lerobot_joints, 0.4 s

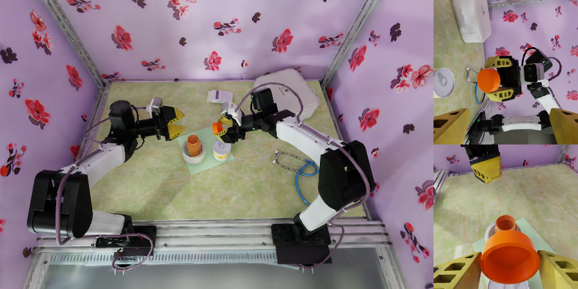R joints 23 95 67 -17 -51 -37, 334 -23 192, 11 89 -45, 99 -13 -1, 50. L joints -7 82 43 27 66 -72, 328 105 245, 27 -96 -9, -7 -11 99, 75. Camera -106 -6 843, 50 -1 -87, -1 -100 0
{"right_j1.pos": 22.5, "right_j2.pos": 95.3, "right_j3.pos": 66.7, "right_j4.pos": -16.6, "right_j5.pos": -50.5, "right_j6.pos": -37.0, "right_grip.pos": 54, "left_j1.pos": -7.1, "left_j2.pos": 81.8, "left_j3.pos": 42.9, "left_j4.pos": 26.9, "left_j5.pos": 66.4, "left_j6.pos": -72.4, "left_grip.pos": 81}

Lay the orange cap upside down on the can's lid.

{"right_j1.pos": 27.8, "right_j2.pos": 100.9, "right_j3.pos": 84.1, "right_j4.pos": -48.7, "right_j5.pos": -31.6, "right_j6.pos": -44.9, "right_grip.pos": 9, "left_j1.pos": -4.0, "left_j2.pos": 76.3, "left_j3.pos": 40.5, "left_j4.pos": 17.3, "left_j5.pos": 57.3, "left_j6.pos": -68.4, "left_grip.pos": 82}
